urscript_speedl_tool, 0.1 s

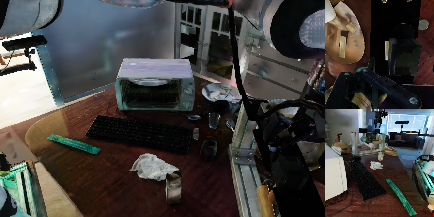R 263 334 292, -2 100 1, -99 -2 16, 88. Camera 655, 0 57 82, 100 0 0

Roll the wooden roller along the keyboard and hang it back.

speedl(in_tool([0.000, 0.003, 0.038, 0.00, 0.00, 0.00]), a=5)
rq_move(0)
